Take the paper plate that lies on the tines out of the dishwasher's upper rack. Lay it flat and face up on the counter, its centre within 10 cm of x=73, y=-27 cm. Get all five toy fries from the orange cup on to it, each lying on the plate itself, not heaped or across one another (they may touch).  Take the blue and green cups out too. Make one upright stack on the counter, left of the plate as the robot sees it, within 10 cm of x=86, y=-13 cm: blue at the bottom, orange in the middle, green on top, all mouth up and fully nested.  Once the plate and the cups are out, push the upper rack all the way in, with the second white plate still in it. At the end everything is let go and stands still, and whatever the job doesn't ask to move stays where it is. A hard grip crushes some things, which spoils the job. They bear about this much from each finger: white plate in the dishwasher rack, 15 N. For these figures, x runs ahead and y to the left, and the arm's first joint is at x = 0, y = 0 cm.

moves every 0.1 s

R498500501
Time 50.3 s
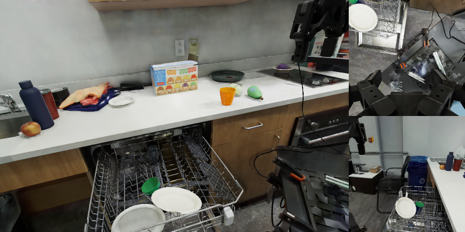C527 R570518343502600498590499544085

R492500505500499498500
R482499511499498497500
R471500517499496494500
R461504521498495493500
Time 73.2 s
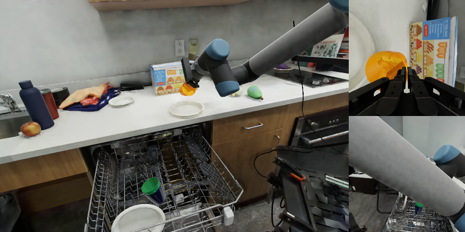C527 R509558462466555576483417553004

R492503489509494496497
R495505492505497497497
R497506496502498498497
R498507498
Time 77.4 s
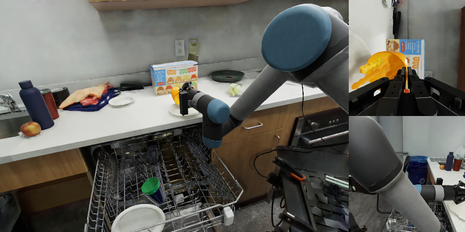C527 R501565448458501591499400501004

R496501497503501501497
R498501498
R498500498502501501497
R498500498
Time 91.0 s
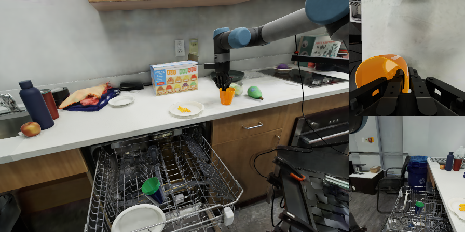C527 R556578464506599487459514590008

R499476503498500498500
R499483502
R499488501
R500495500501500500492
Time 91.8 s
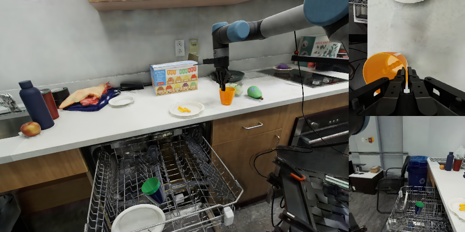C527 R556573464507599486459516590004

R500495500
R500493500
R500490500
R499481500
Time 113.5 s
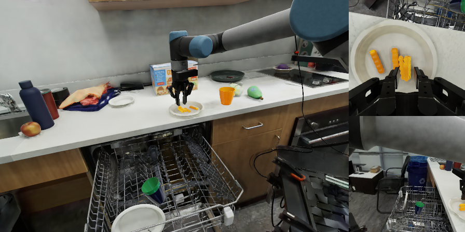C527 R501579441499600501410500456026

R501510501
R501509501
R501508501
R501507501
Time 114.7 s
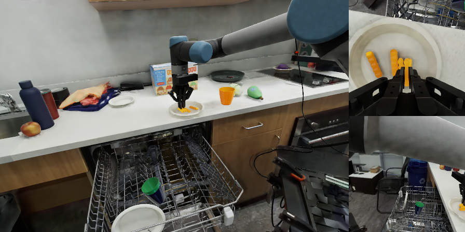C527 R501583441500600500410500456007

R500500500500500500493
R500496500500501500493
R500492499
R496488495
R493485491
R493487493
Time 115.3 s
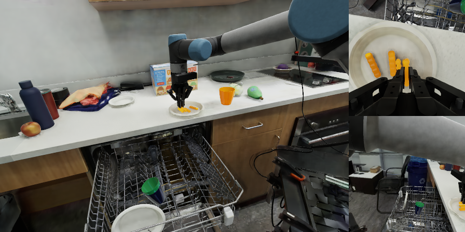C527 R500581440500600500410500456007

R497491496
R499494500
R499495499
R499495500
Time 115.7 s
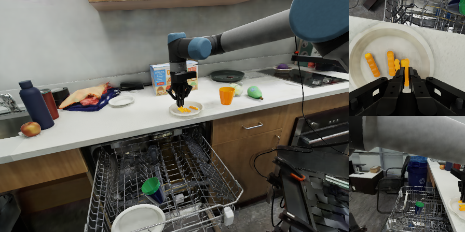C527 R500580439500600500410500456007

R499496500
R499497500
R499498500
hold
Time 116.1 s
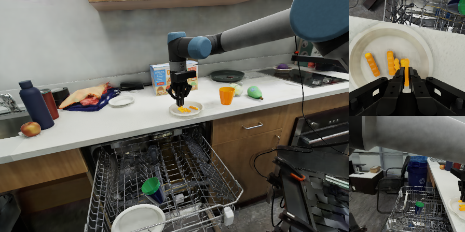C527 R499579439500600500410500456007

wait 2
R497502495500493500493
R494504491500487500493
R494504491500487500493
R495506494500491500493
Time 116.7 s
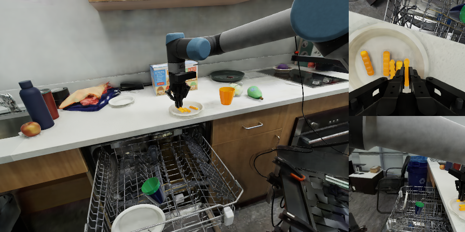C527 R498580437500600500416500446007

R496508495500493500493
R497511496500494500493
R499512498
R500511500
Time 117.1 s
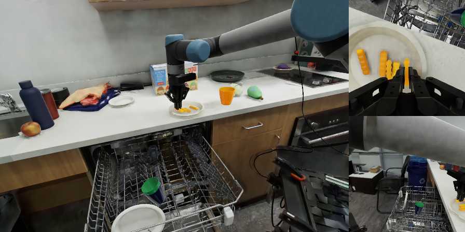C527 R497581436499600501419500441007

R500510500
R501509499499500499514
R501508499499500499508
R501507499499500499508
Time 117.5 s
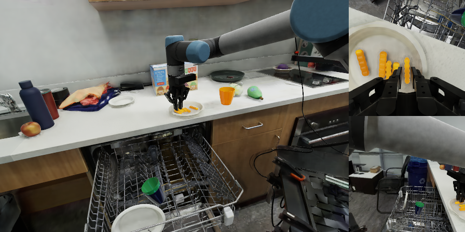C527 R497582436499600501419500441016

R500506500
R500502500
R500497500
R497480493500502500500
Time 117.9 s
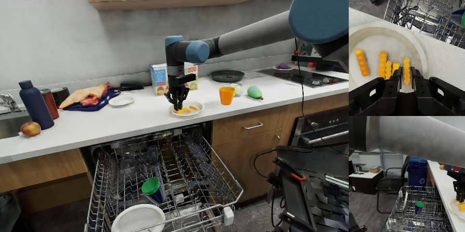C527 R497582436500600500419500441015

R494466487500504499500
R489453475501507498508
R486451469501509498508
R484450463501511498512
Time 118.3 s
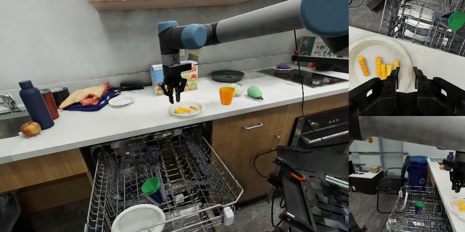C527 R493568427502600500414502448023

R484450464501511498505
R490467477501507498500
R496483490
R501496500
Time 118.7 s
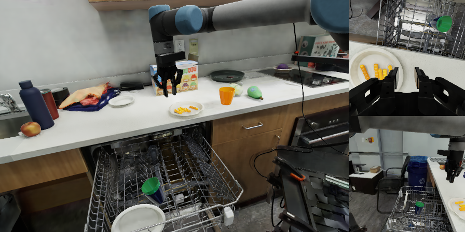C527 R490558419505600500411504455028

R500497500
R500497500
R500498500
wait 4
R499503498
R494512493500503499500
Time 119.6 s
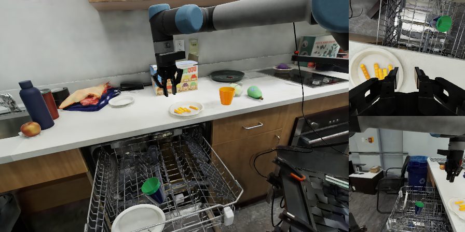C527 R489558419504600501411504456028

R486526485500507498500
R479541476499512497500
R474555467499515497500
R473565460499517496500
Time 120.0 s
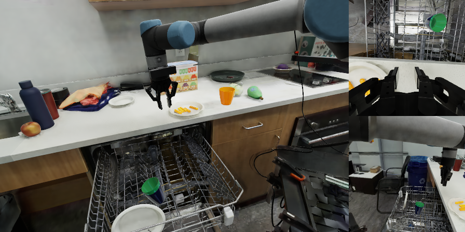C527 R482571410507600500405507469028

R472572453500518495500
R474576449500519494500
R477577446500519494500
R482576445501519494500
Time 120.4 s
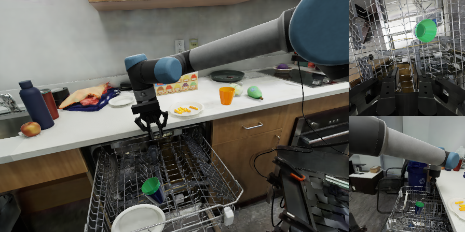C527 R473596392513599498401513492028

R486571447501518494500
R490565451502516494500
R494555458501513495500
R497544467501510496500
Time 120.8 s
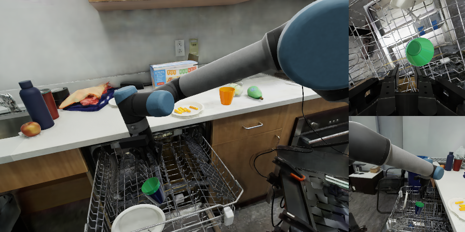C527 R470616376519598497403519512028

R499530479501507497500
R500517489500503498500
R501509496
R501506498
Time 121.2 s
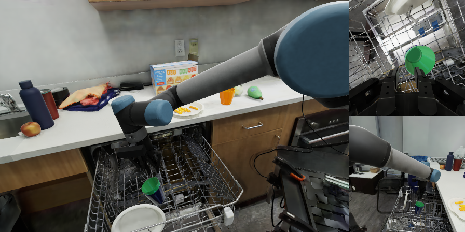C527 R469620372520598497403521516028

R501506498
R501506498
R501506498
R500504499
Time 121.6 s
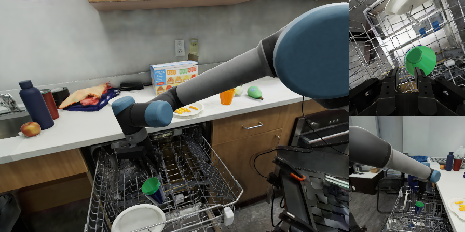C527 R470621372521598497404521516028

R500502499
hold
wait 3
R502506499500501500500
R504511497500502500500
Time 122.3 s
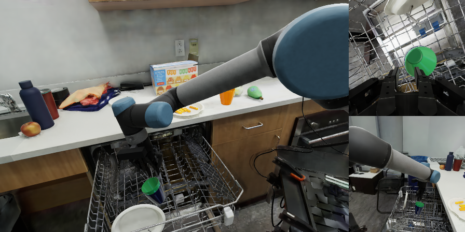C527 R470623371521598497404521516028

R505516496500503500500
R505516496500503500500
R504511497
R504511498500502500500
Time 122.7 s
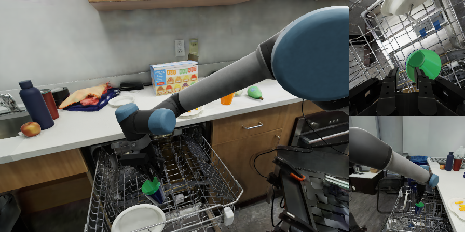C527 R472627370521598496404521519028

R504512498
R504516497500502500500
R505516497
R505516498
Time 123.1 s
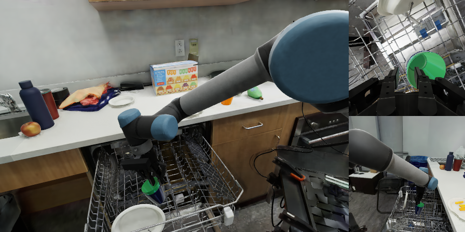C527 R473632369521598496404521521028

R505516499
R504515500
R503512500
R502509500
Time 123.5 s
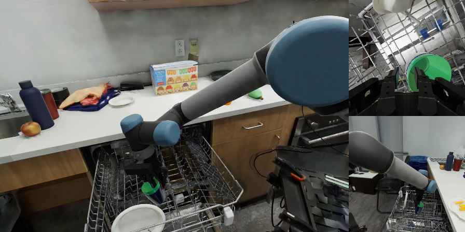C527 R474637369521598496404521521028

R502507500
R502506500
R502503500
R501502501
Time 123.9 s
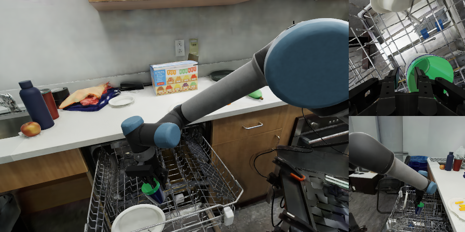C527 R474639369521598496404521521028

hold
hold
R501500501500501500472
R501501501500501500472
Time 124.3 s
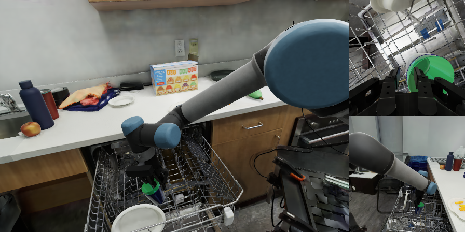C527 R474639369521598496405521521018

R501501500500501500475
R500500500500500500489
R500500499500500500495
R500500499500500500495
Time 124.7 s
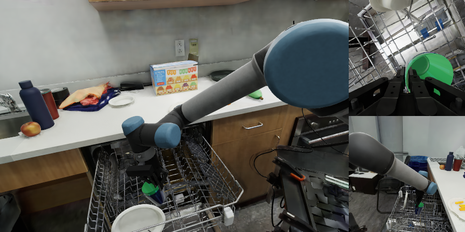C527 R474639369521598496405521522005

R499498500500500500495
R498495500
R496489500
R494483500
R489470502
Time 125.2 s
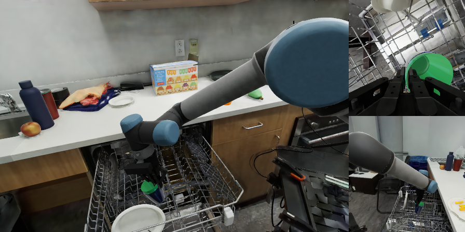C527 R474636369521598495405522522005

R485460503
R486448505501501504495
R489441506502502507495
R494434509504504510495
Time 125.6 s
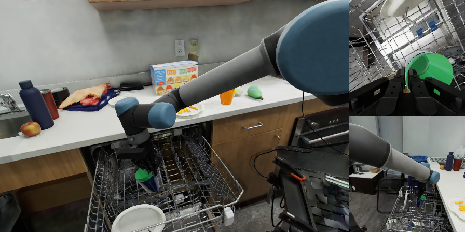C527 R470619371517599496404517523005

R496431511504505511495
R498430512504505512495
R499430512504505513495
R499430511504505512495
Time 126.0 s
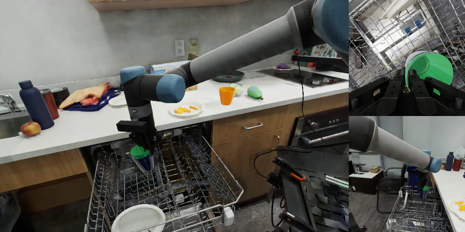C527 R469596375502600500404502529005

R499430511504506512495
R499431514504505511495
R500434517504505511495
R501441527503503509495
